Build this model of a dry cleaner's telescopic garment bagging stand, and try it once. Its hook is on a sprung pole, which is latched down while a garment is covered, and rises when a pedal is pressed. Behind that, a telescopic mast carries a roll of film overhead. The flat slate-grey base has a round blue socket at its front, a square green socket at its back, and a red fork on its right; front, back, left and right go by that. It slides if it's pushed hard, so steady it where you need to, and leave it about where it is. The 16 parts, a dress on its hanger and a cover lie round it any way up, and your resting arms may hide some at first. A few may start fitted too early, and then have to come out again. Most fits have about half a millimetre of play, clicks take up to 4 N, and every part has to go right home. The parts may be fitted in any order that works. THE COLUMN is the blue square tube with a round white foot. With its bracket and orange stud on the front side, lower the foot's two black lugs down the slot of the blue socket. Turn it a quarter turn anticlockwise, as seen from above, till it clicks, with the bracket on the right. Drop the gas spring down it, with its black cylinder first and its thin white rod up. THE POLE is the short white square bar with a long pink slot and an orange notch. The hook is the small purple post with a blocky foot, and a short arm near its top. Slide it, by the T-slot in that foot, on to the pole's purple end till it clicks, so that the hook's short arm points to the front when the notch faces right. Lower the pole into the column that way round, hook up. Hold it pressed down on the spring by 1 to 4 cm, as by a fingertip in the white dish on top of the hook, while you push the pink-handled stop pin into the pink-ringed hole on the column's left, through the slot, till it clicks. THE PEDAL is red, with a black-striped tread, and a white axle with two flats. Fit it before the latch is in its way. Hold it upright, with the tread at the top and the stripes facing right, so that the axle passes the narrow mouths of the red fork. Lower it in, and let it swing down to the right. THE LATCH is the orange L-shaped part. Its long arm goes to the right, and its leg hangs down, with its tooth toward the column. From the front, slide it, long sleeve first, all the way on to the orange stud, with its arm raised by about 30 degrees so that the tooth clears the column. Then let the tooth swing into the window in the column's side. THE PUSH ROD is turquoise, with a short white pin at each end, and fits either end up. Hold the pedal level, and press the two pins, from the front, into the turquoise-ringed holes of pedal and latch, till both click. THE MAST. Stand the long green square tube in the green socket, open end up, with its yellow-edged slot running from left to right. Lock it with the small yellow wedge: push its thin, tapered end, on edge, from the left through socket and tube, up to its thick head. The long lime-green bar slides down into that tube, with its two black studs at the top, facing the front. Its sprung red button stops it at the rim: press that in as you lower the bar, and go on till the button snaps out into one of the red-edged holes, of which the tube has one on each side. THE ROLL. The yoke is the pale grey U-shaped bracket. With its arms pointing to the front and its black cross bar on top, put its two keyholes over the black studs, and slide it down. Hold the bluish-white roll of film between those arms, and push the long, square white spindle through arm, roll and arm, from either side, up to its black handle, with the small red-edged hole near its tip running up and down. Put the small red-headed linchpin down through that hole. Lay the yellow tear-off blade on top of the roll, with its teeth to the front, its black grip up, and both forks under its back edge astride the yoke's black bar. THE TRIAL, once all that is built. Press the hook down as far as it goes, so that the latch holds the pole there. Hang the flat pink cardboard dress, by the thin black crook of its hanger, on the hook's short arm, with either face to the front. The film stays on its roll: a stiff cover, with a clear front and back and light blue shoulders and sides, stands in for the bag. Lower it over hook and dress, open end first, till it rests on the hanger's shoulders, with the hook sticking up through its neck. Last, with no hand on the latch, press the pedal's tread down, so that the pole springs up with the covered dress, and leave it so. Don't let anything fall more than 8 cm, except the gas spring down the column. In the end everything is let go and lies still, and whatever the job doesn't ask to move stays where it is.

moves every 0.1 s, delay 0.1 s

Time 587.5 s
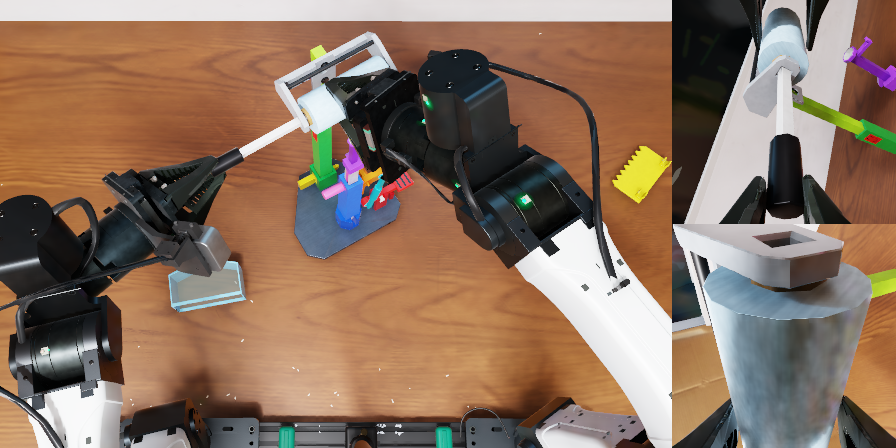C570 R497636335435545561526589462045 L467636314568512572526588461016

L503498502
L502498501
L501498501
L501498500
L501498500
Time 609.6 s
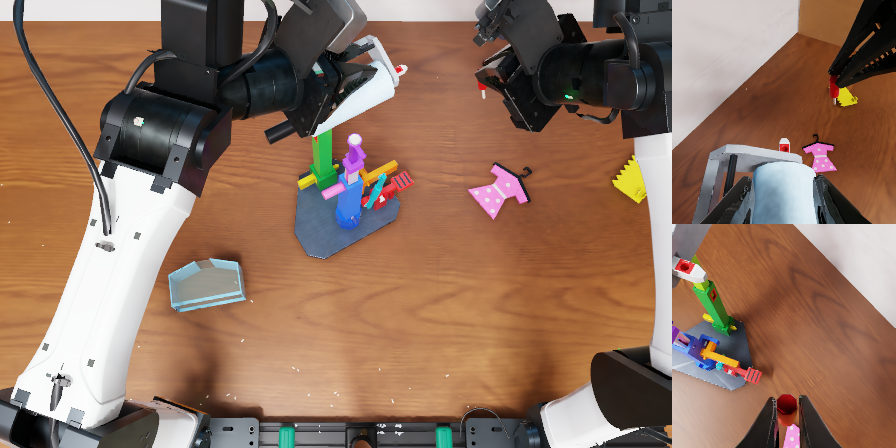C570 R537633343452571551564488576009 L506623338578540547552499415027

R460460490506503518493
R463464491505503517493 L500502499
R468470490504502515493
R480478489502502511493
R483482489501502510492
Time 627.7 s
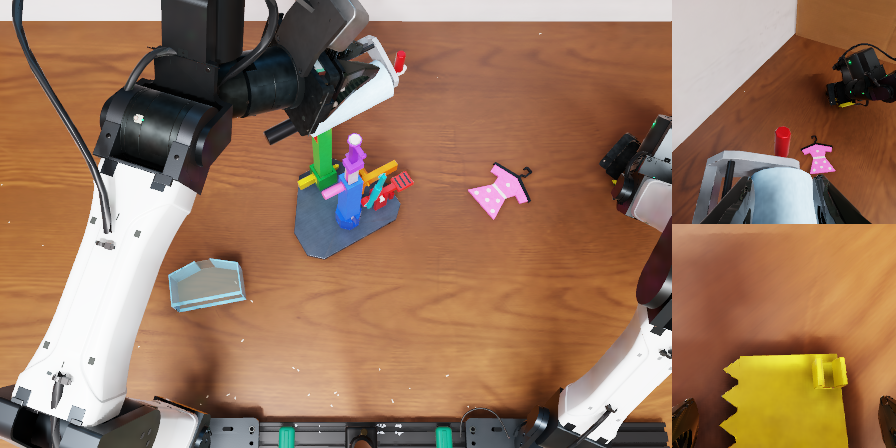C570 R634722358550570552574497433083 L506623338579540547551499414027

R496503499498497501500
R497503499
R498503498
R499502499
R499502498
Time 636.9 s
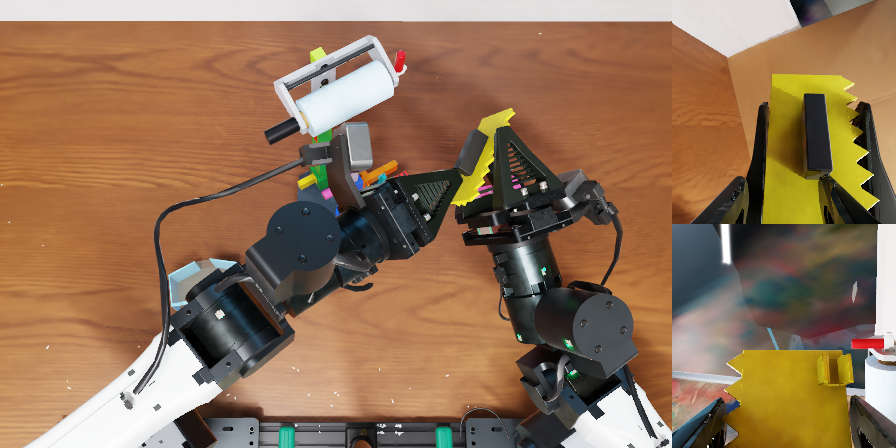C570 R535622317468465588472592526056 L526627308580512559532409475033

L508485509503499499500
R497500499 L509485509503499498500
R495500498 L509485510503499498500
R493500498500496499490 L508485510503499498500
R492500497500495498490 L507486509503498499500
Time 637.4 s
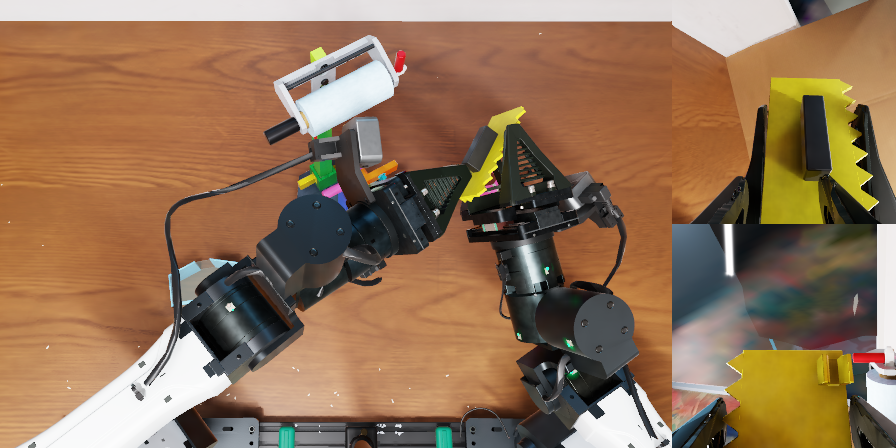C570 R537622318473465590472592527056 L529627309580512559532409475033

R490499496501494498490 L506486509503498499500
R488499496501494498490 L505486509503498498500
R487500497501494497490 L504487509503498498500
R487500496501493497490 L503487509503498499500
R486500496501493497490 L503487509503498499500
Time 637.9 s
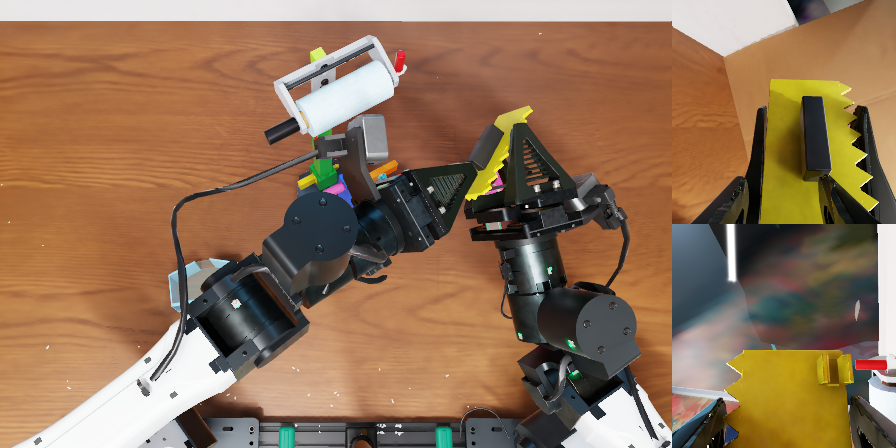C570 R538622318475465590471592528056 L530626309580512559532409474033

R486501496501493497490 L503487509503498499500
R486501496501493497490 L503487509503498499500
R486501496501493497490 L502487509502498499500
R486501496501493497490 L502487508502498499500
R486501496500493497490 L499493504
R485501497500493497490 L495498500500499500500
R486501496501493497490 L495498501
R486501497500493497490 L491496499
R489501497500494497490 L489494499501498500500
R491501498500496498490 L490494499
L490496499
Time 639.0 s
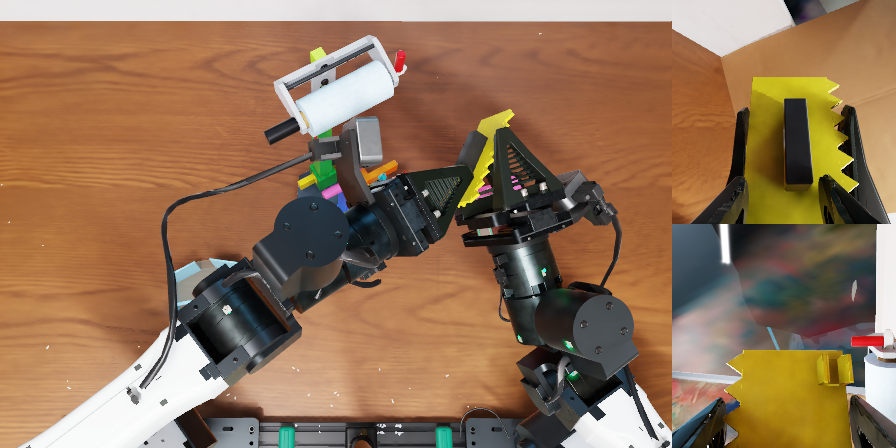C570 R534622316466465587471592526056 L528624308580510559531409473033

R508499503500505501490 L491499499
R510499504500506501490 L490499500500498501500
R510499504500505501490 L490498500
R509499503500505501490 L490499501501498501500
R506498501500503501490 L490500501
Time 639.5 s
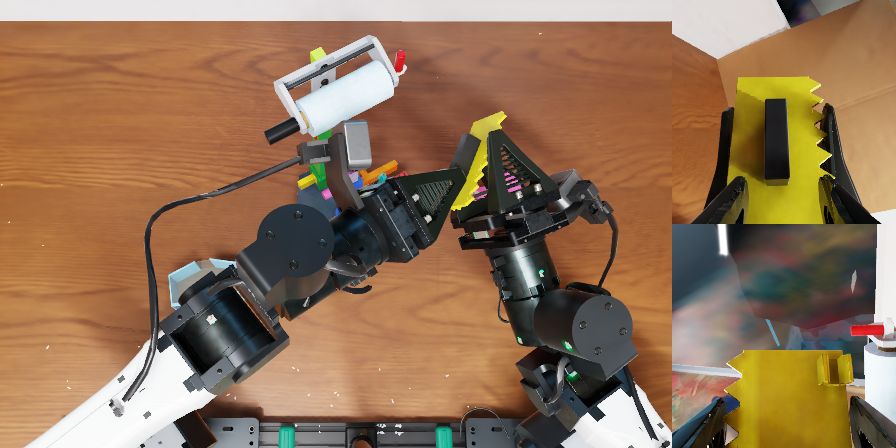C570 R533622316465465587471592525056 L526622306581509559530409472033

R505499501 L492502503
R503499501 L494502504
L495504504
L495504505
L495504504
L495503504
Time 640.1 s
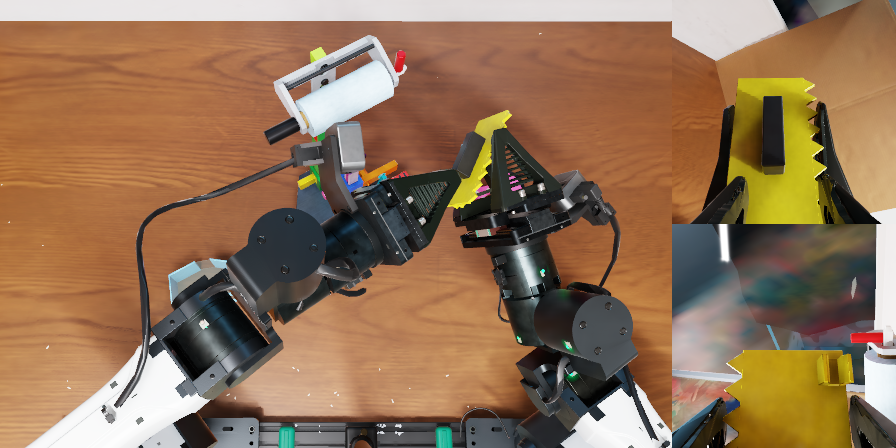C570 R534623316467465588471592526056 L525622305580508559530409472033

L497502503
L498501502
hold
hold
hold
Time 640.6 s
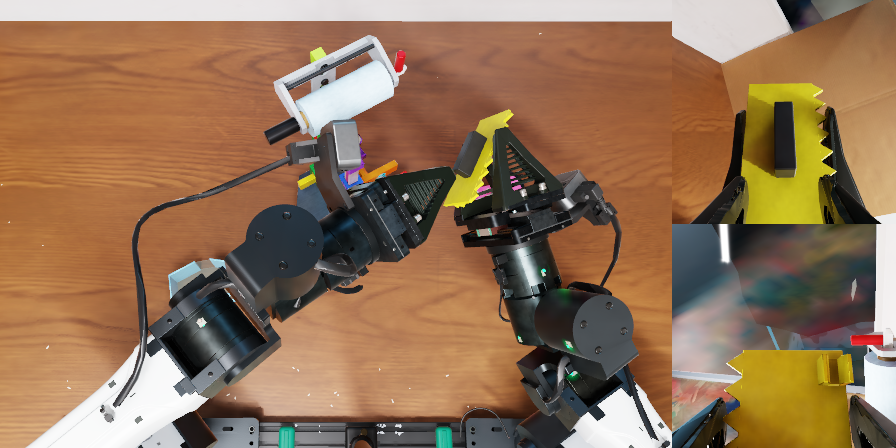C570 R534623317467465588472592526056 L524622306579509560532409472033

L502500499
L503499498
L505500499
L506499501
L507500502
L509500503
L511500504
L512499504
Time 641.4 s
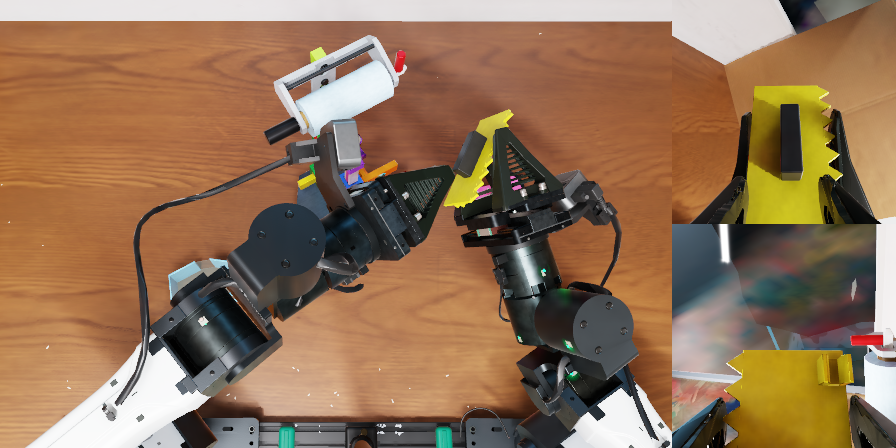C570 R534623317467465588472592526056 L524623307579510561533409473033

L512496504
L512493504501500499500
L512492503
L512489503
R498499499 L513489504
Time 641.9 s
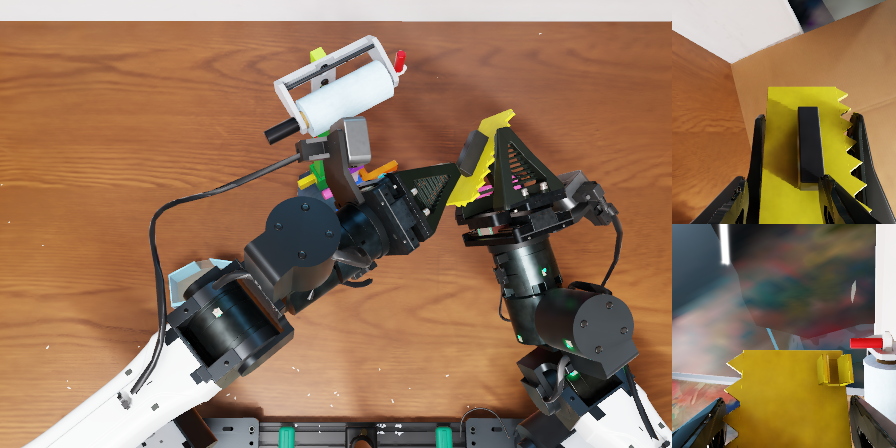C570 R535623317468466588472592526056 L526626309578513561534410475033

R497499499 L514489504
R495499498 L514490504502500498500
R494498497501497500490 L513490504
R494498497501497500490 L512490504
R493498497501497499490 L512490504
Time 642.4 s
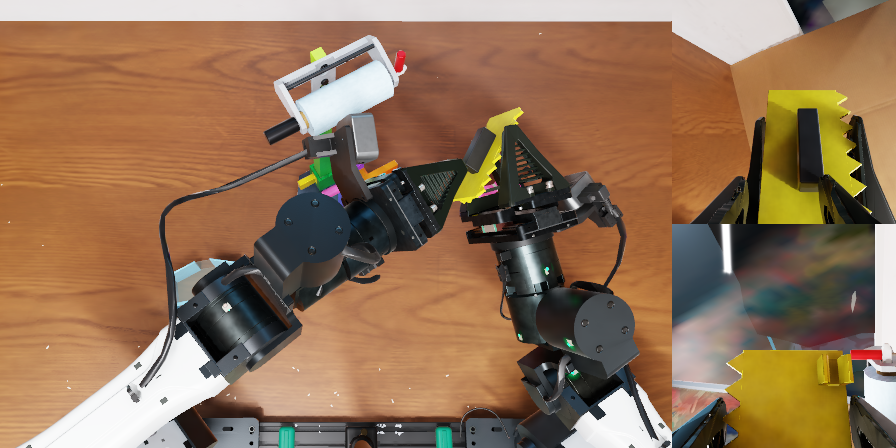C570 R537623318472466590472592526056 L527626310578512562535410475033

R493498497501496499490 L511490503
R493498497501496499490 L511490503
R492498497501496499490 L510490503
R492498497501496499490 L510490503
R492498497501496499490 L510490503
R492498496502496499490 L510490503
R492498496502496499490 L510490503
R492498496501496499490 L511490503
R492499497501496499490 L510491503
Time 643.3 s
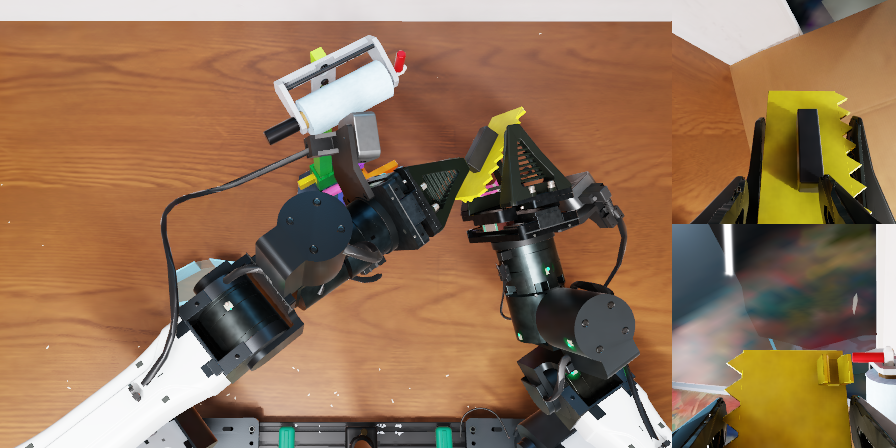C570 R537623318473466590472592527056 L528625310578512562534410474033

R492498497501496499490 L510491503
R492499497501496499490 L504494500501500499500
R492498496501496499490 L499497497
R492498496501496499490 L498498497
R492499497501496499490 L495496494
R497499499 L496496493
R505500502 L497496493
R508499502500504501490 L497495493
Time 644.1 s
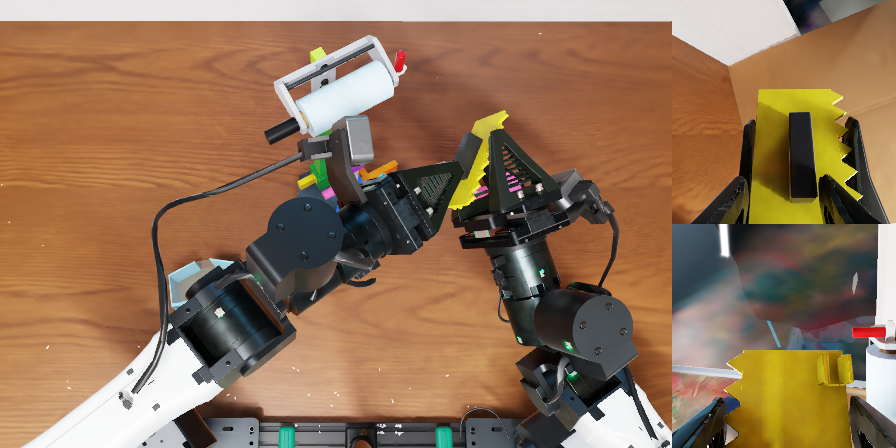C570 R533622316465465587471592526056 L526624308578511562534410473033

R508500503500504501490 L497497493
R507500503499504501490 L496497493
R505501502499503501490 L497497494
R504500502 L499498494
R503501501 L500499495
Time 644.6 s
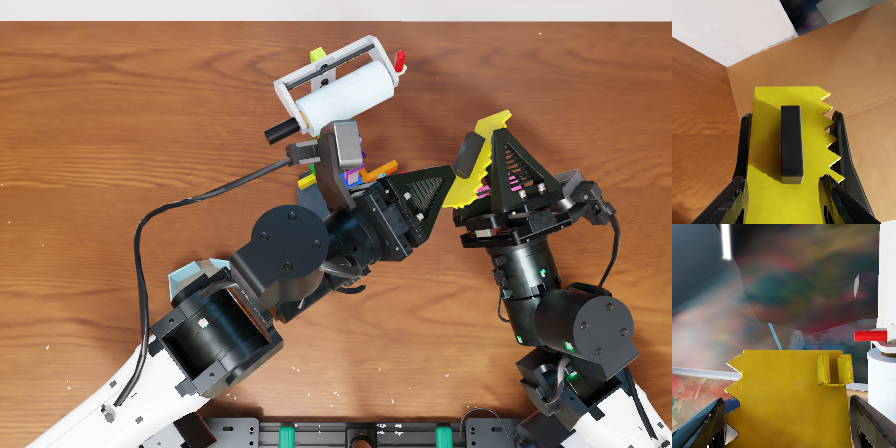C570 R534622316467465588471592526056 L523622306578510562534410473033

L501500496
L502500496
L502500497
L502500497
L502500497
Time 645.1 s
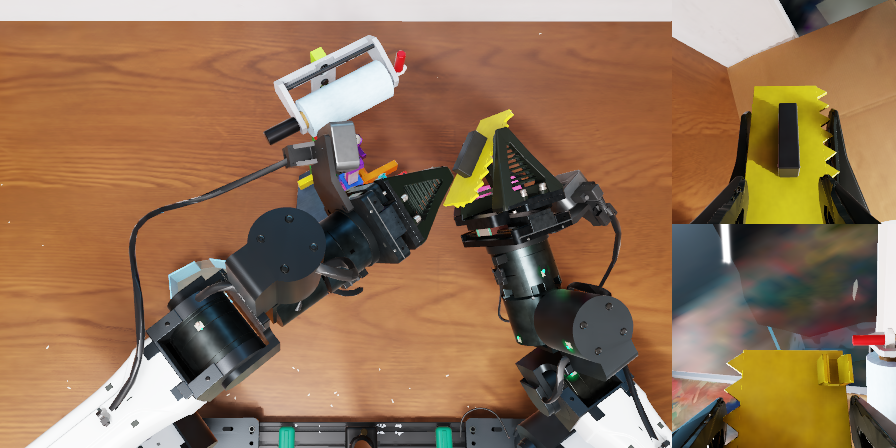C570 R534622317468465588471592526056 L523622306578511562534410473033

L502500498
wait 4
L501500500
L502499501
L503500502
L504500503
L505500504
L506500504
L507500505
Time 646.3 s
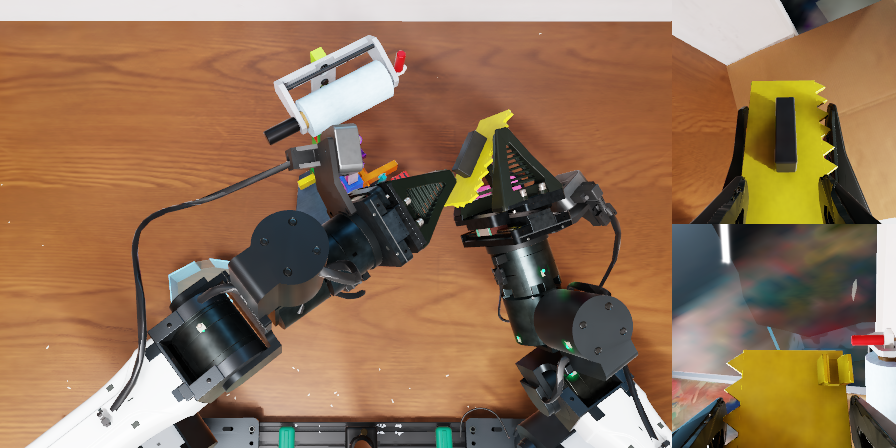C570 R534622317468465588471592526056 L524623305578511562534410473033

L507498505
L507497506
L507495506
L507494506
L507493506
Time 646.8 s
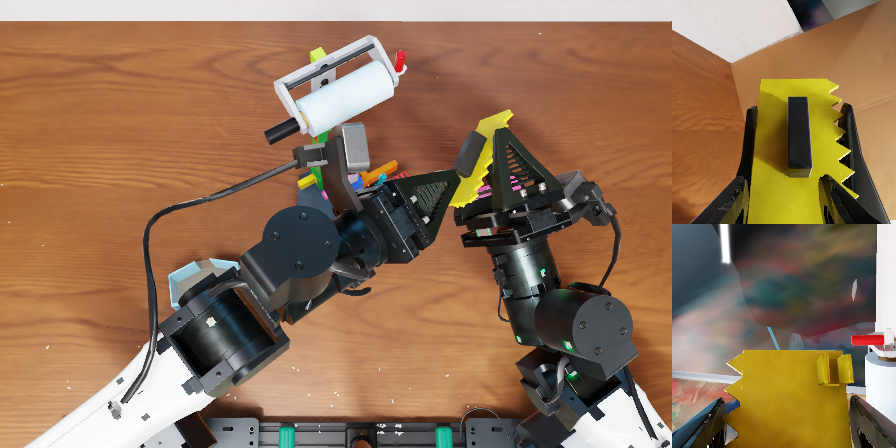C570 R534622317468465588471592526056 L525625307578513562535410474033

L507491506
L507490506
L507489506502500497500
L507488506502500497500
L507488506502500497500
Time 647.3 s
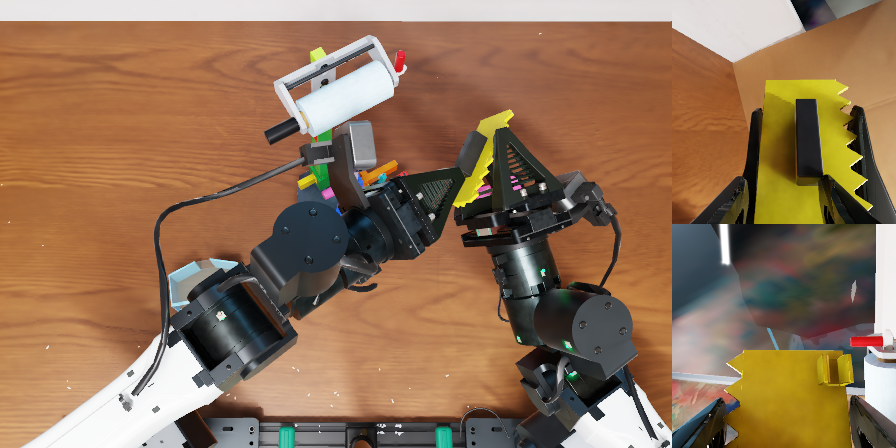C570 R534623317468466588471592526056 L527626308578513561536410475033

L507487506501500497500
L507487506501500497500
L508487506501500497500
L507487506502500497500
L507487506502500497500
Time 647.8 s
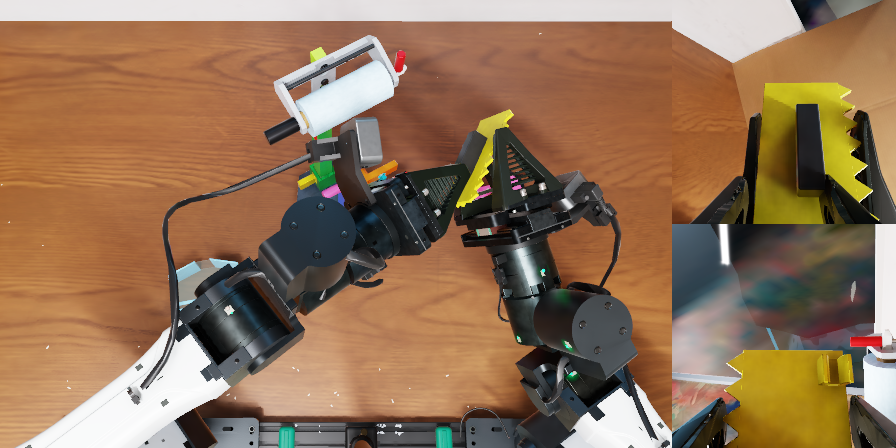C570 R534623317468466588472592526056 L528626309578513562536410475033

L507487505501500497500
L507487505
L507488504
L506488503501501497500
L506488503501501497500
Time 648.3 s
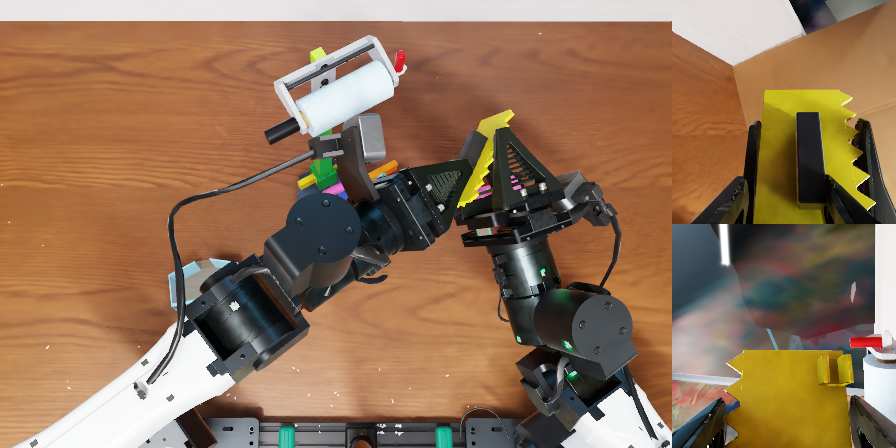C570 R534623317468466588472592526056 L529626310577513562536410475033

L506488503501501497500
L506488503501501497500
L504490501
L502492500
L501494499
L501496499
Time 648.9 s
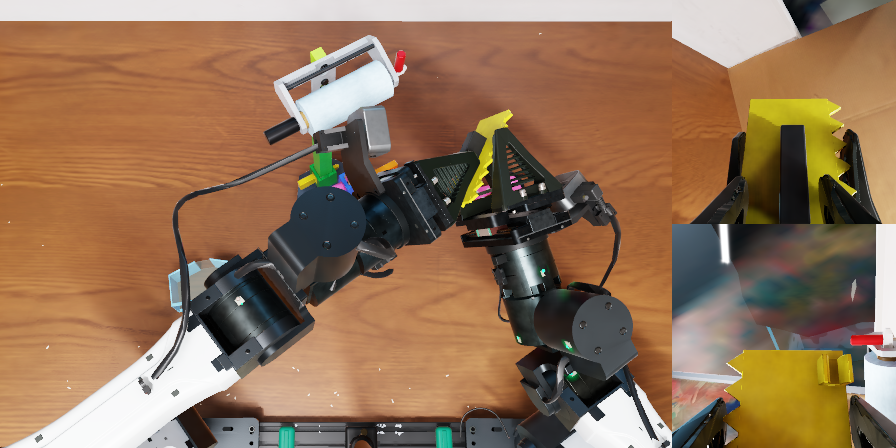C570 R534623317467466588471592526056 L530624311577511562534410474033

hold
hold
L500500500500500500467
L500500501500500500467
L500500500500500500489
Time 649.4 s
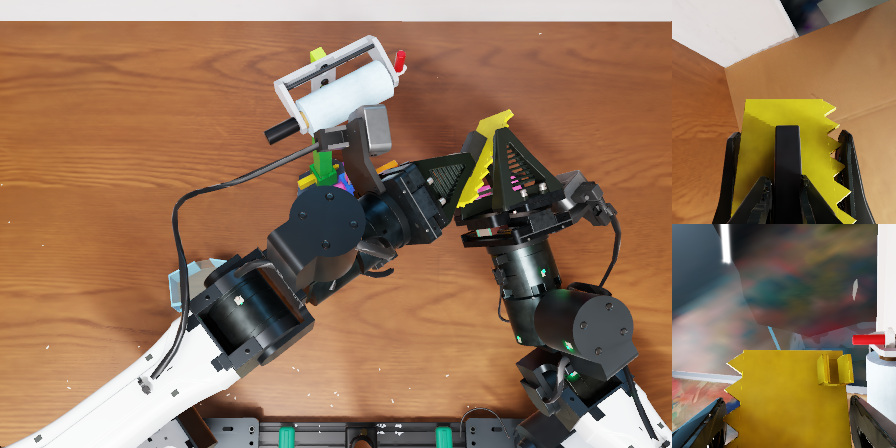C570 R534622316468465588471592526056 L530623311578511562533409474012

L500500500500500500489
L500500500500500500489
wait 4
R500501501500500500514
R500501501500500499512
R500501501500500500510
hold
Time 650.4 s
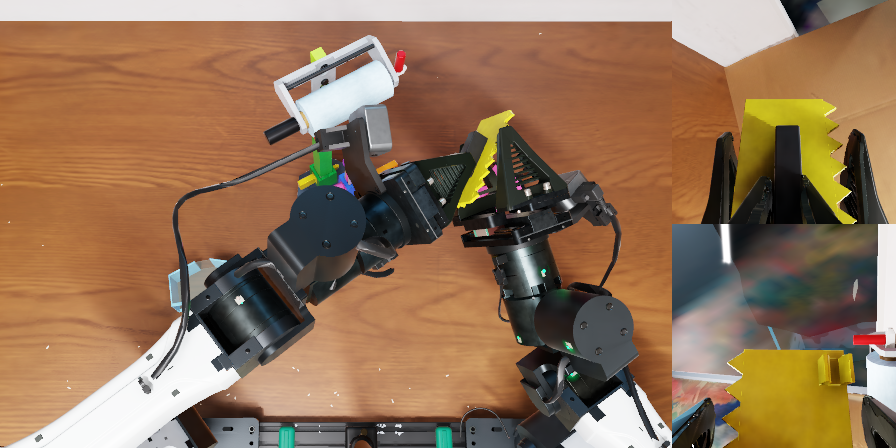C570 R534622316468465588471592526068 L530623311578511562533409474012

hold
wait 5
R501501495
R501502490500499500500 L499500501
R504508481
R507515474
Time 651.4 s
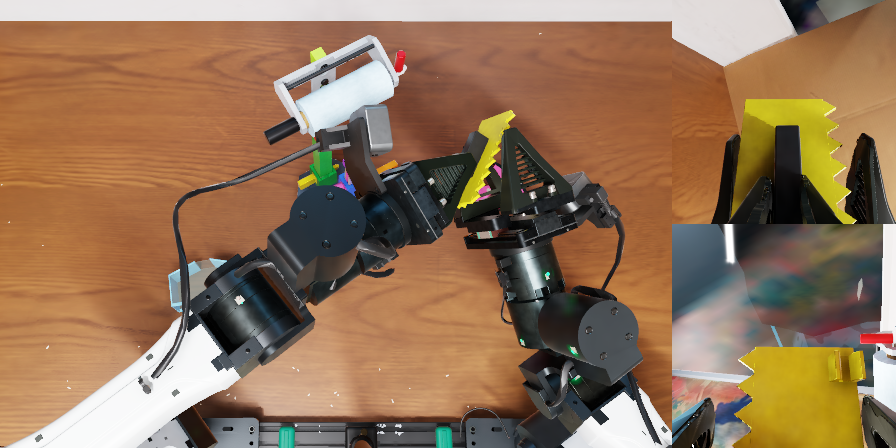C570 R535621315468464587470592527068 L531623310578510561533409473012

R513510477499501495500 L499502501
R518504484500502491500 L499502501
R518492497500501483500 L493500498500499502490
R517478505502499478500 L487498495501499503490
R509467505505495478500 L476492487504501505490
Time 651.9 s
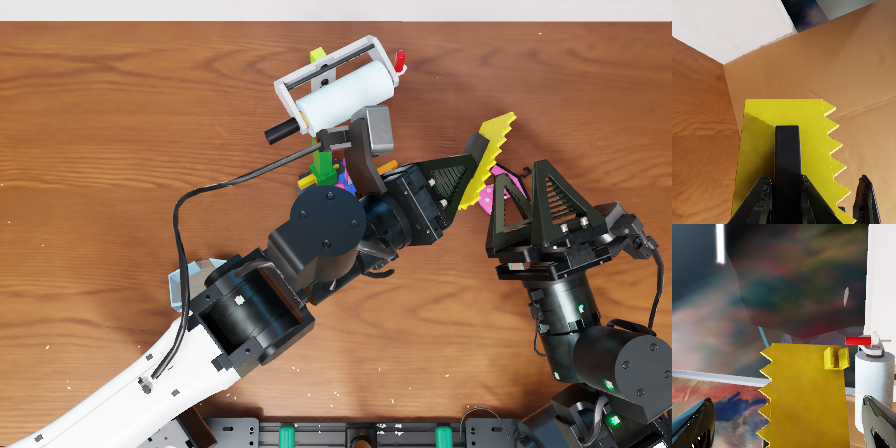C570 R546621310468470590482595525068 L530625310578513561535410475012

R499468504506491478500 L466482480508503506490
R492482506502490478500 L464480479510504506490
R492487508501491479500 L465481478511506508490
R494486507502491479500 L466484478511508511490
R496484508503492479500 L465482477512509512490
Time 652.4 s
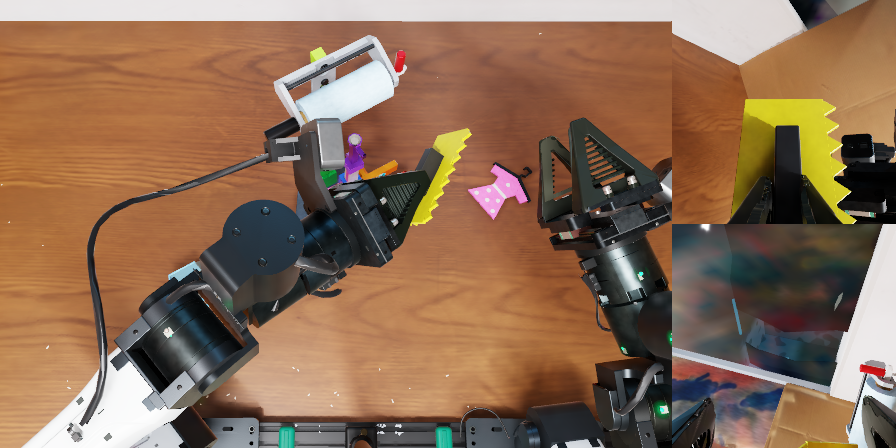C570 R548611313458475587501596528068 L517621304577517561543415470012

R496485509503492478500 L465477477515511512490
R495485510503492477500 L464477477517512513490
R495488508503493480500 L473481481515512512490
R495487509505492478500 L476484484516514514490
R496487511505491476500 L475486487517515516490
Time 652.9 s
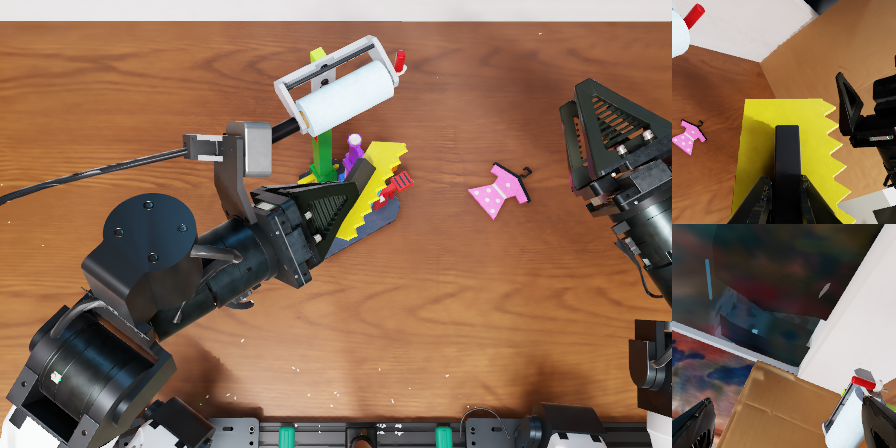C570 R549605318447485584521593530068 L501614299577524559554427458012

R495487514506490474500 L476488494519516519490
R493489515507489473500 L481488497520518519490
R489491514509488472500 L490494508520519520490
R487491513510487472500 L494498515520520521490
R485495515511486473500 L500501524520519521490
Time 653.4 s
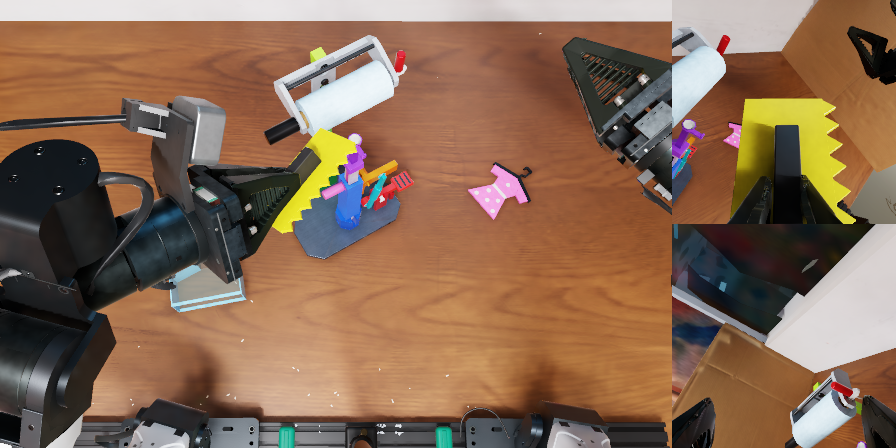C570 R547601327434504575544582535068 L489611302577535554564453440012

R482494514513485474500 L503502530522518520490
R479499513513484476500 L507505535520516519490
R476502513513484478500 L509506535518515518490
R478503509512486482500 L509505528515512514490
R477504508511486484500 L511508529513510513490
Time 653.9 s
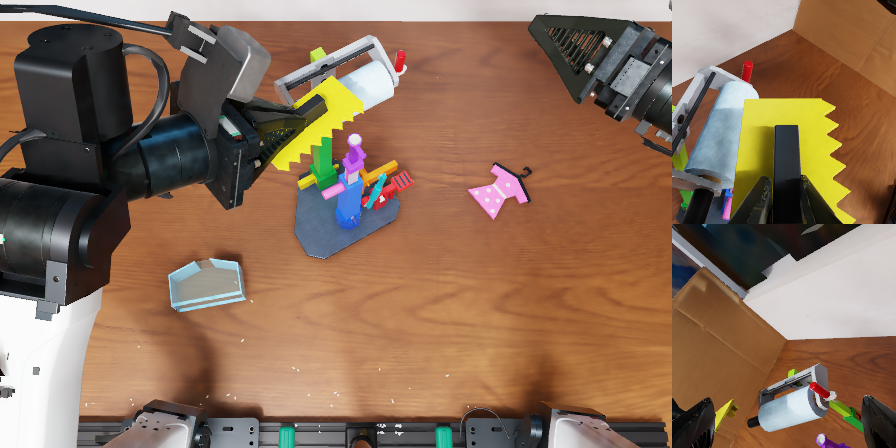C570 R542601333425515564556567549068 L490613316576543549561479424012

R474506508510486485500 L513508531512508512490
R473508509510486487500 L514509532511508512490
R468513511510484487500 L514513533509506511490
R464517512510483488500 L515513533509506510490
R467515510509485490500 L513510526507505508490
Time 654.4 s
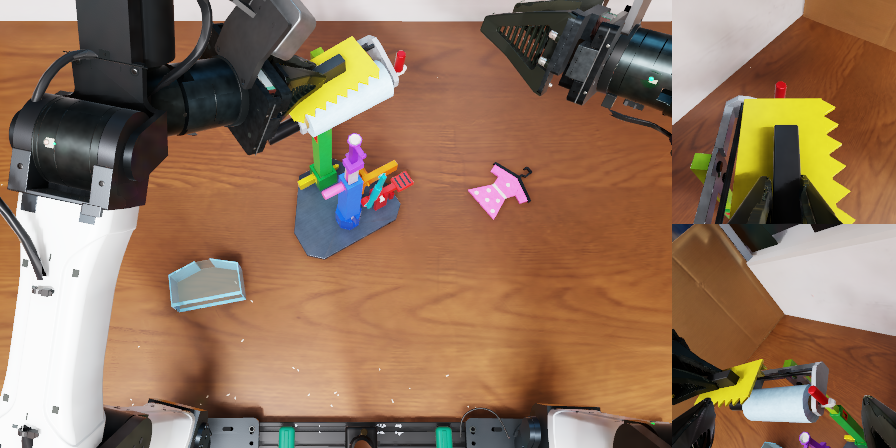C570 R531605337417522550554551567068 L495617332573548548556498417012

R470515507508487492500 L509509517506504505490
R473512504507489494500 L506508508504503503490
R473511503507490495500 L505507503503503502490
R476510503506491496500 L505511501500503502490
R480509503505493497500 L504514501
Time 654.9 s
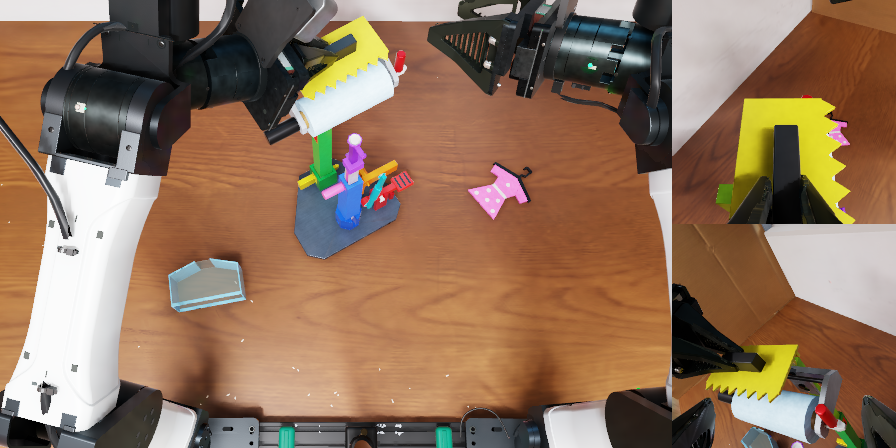C570 R522610340412525542548543576068 L497618337572548550554506416012

R484508503503494497500 L504514501
R486507502502495498500 L504515501498502501490
R486507502502495498500 L504515500
R486508500502496498500 L504515499497502501490
R486507501502496499500 L503513498498502501490
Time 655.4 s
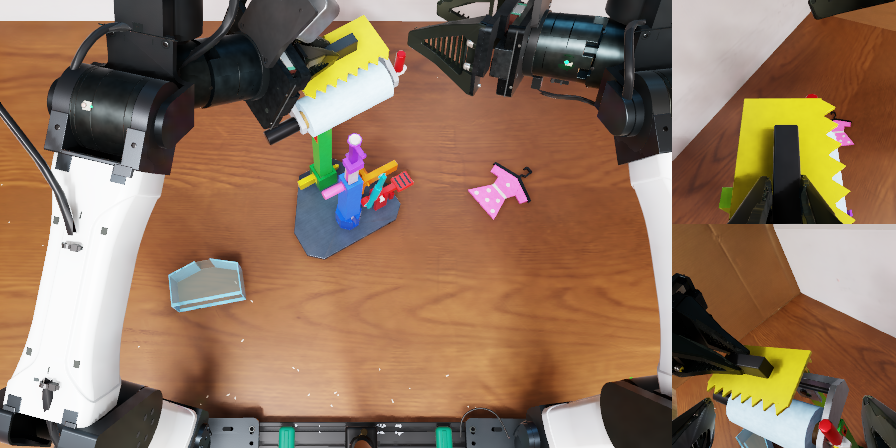C570 R518611341411525538545539580068 L497619338572548550554507416012

R486508501501496499500 L503512497
R488511501499497498500 L503511497
R490512502499497498500 L503509495
R493511502 L503507495
R494509501 L503507495
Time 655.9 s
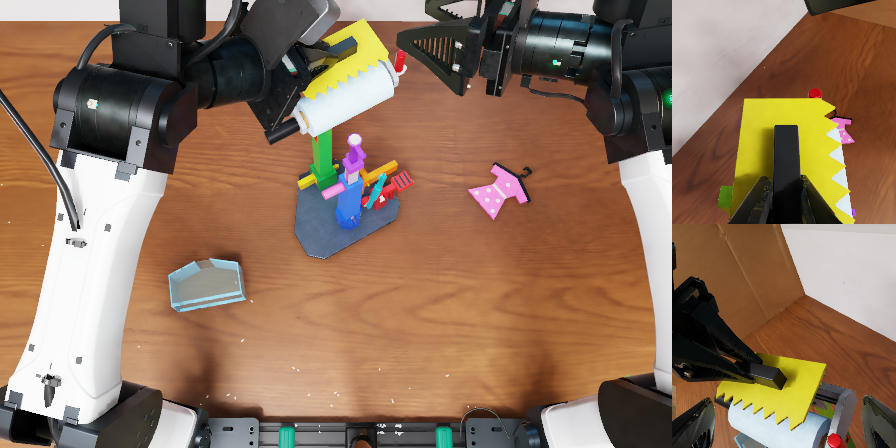C570 R516611341410524536543537582068 L497621338572549550554506416012

R494509501 L503506495
R494509501 L503503495
R495508501 L502500496
R497507501 L501498496
R498505500 L500498497
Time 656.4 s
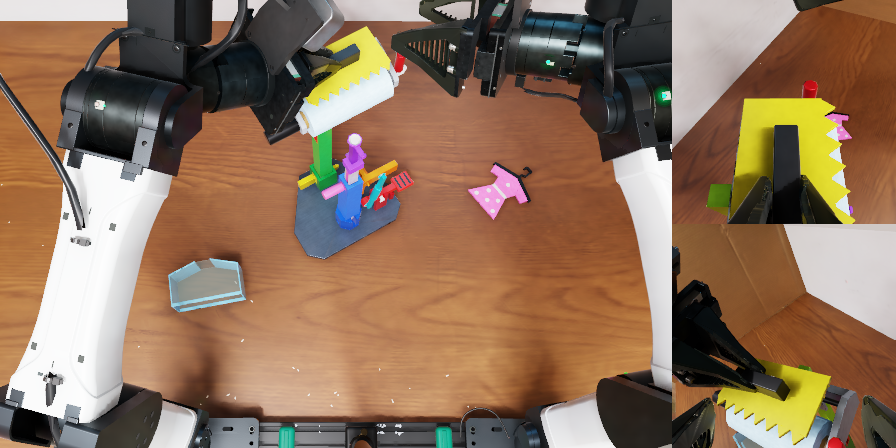C570 R514613341410525535542536583068 L497623338572550548553506415012

R499503500 L501499498
R500503500
R501503501
R500502501
hold
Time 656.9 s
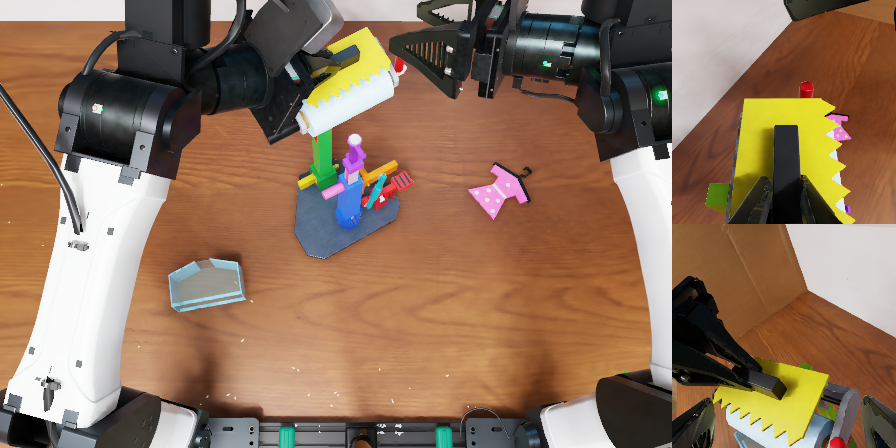C570 R514613341410526534542537583068 L498623337572550548552506415012

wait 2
L499501501
L497501502500498500490
L497503502499499500490
L497504501
L497504501498499500490
L497504501
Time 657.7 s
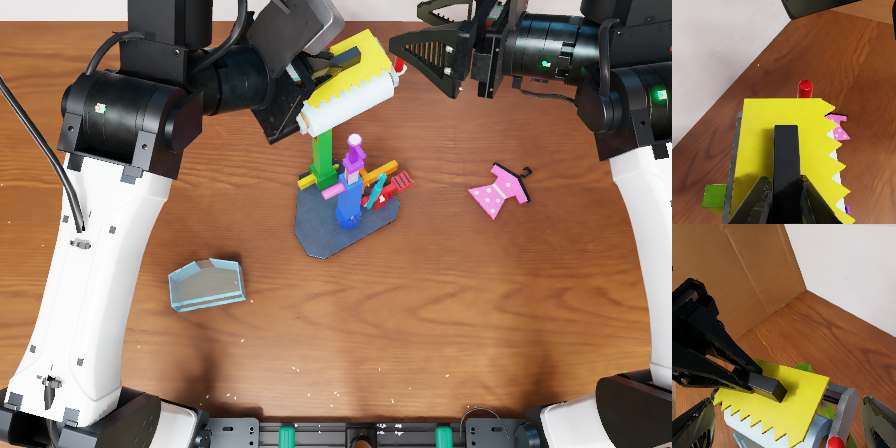C570 R514613341410526535542537583068 L498624337572550547552506415012

L497503501
L497503501
L497501501
L497499500
L497498500
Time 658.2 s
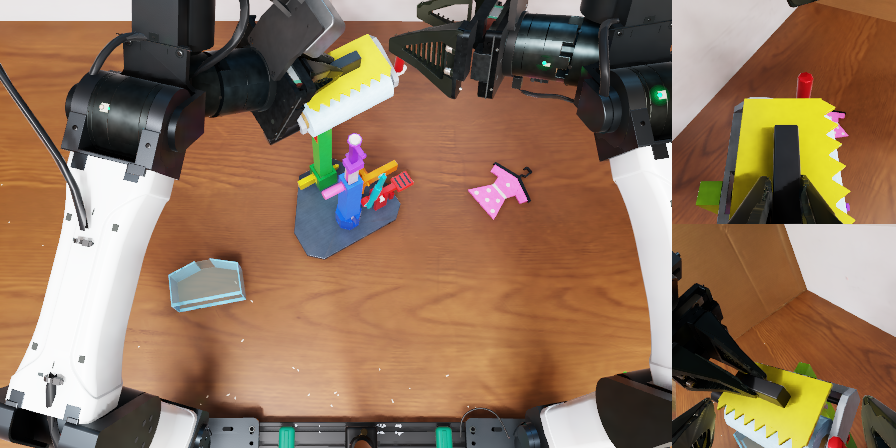C570 R514613341410526535542537583068 L498625337572551547552505415012

L497498501
L498498500
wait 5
L500502501
L500503501
L500505501
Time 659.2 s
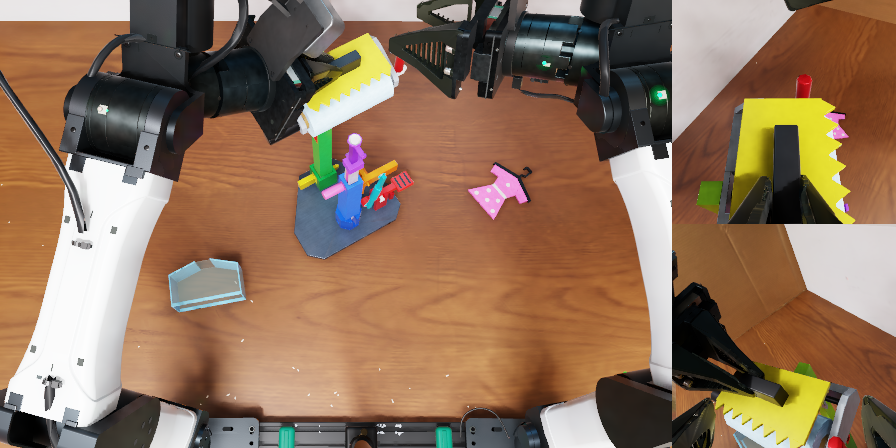C570 R514613341410526535542537583068 L498625337572550547552505415012

L499505501
L499505501
L499504501
L499502500
hold
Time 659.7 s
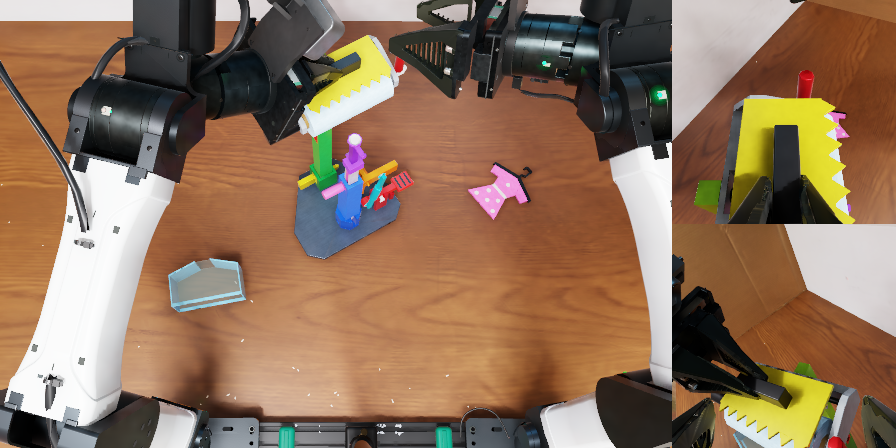C570 R514613341410526535542537583068 L498626337572550547552505415012

hold
hold
L499502500
hold
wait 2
L500501501
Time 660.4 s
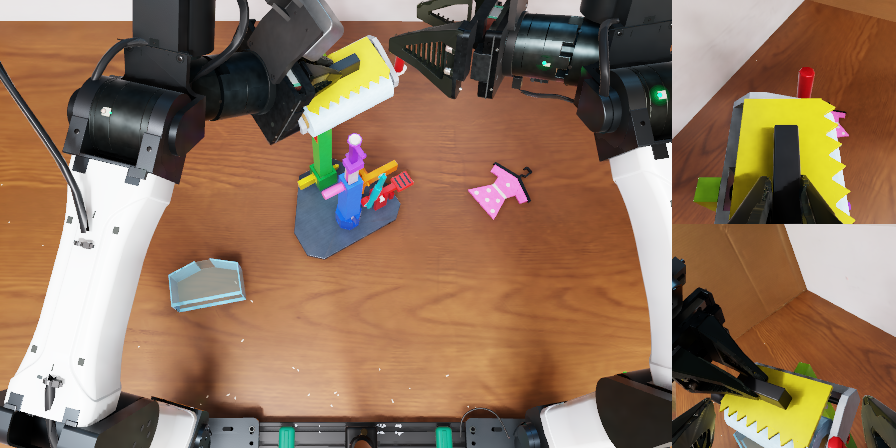C570 R514613341410526535542537583068 L498626337572551547552504415012

L500503501
L500504500
L500504500
hold
hold
hold
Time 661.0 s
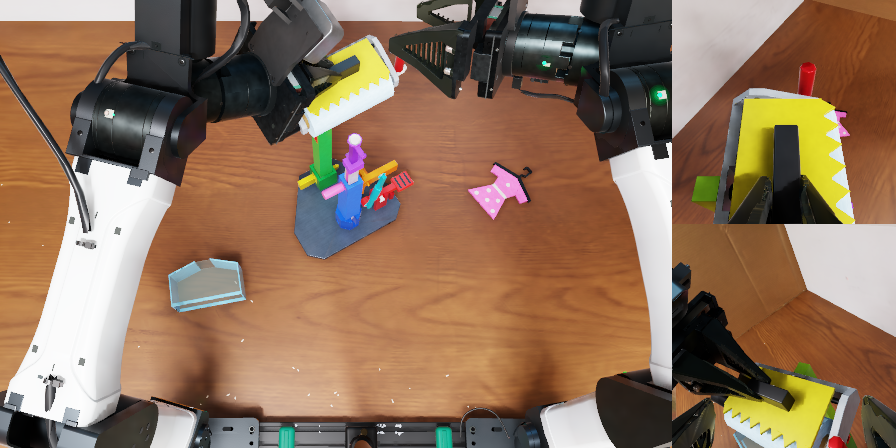C570 R514613341410526535542537583068 L498628337572550547552505415012

hold
L500501500499499500514
L500500500500499500512
L500500500500499500509
hold
hold
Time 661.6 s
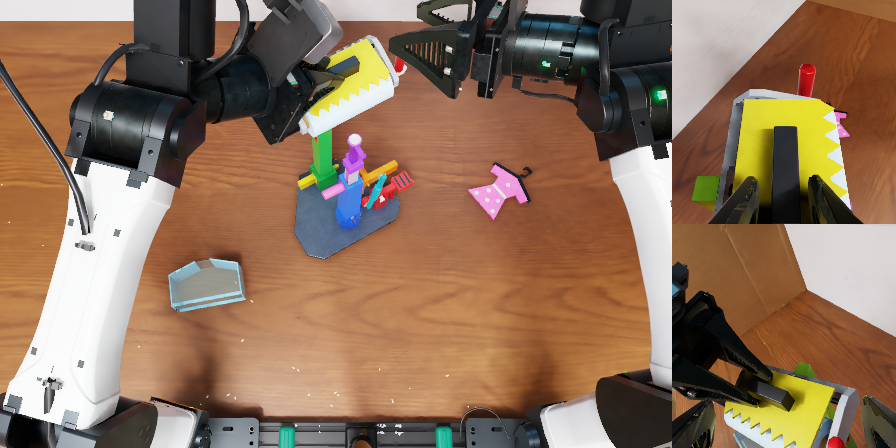C570 R514613341410526535542537583068 L498627337572550548553505415023

hold
hold
hold
hold
hold
R502503494502502500467 L498500500
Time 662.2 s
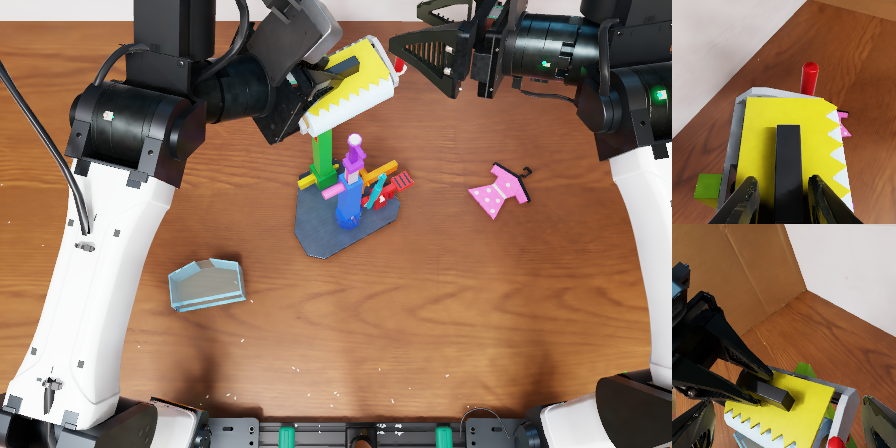C570 R514613341410526535542537583068 L497627337572550548553504416023

R503507489503505500467 L496498499500499500500
R505514477506510499484 L492495496
R507514467510513499500 L488492493
R508508470509512500500 L488492492
R508514476509515500500 L488488491
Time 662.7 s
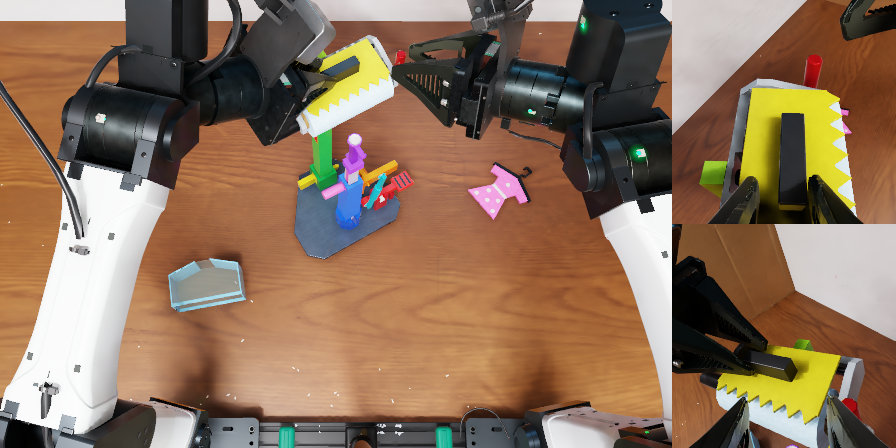C570 R514621334413524542548530582035 L495627337571551549555504417023

R506526482509517499500 L487485489
R506530484506517499500 L488483490502502499500
R506530489507518499500 L491480491504503499500
R505530492510520500500 L494479491505503499500
R504532494508519500500 L495481492505503499500
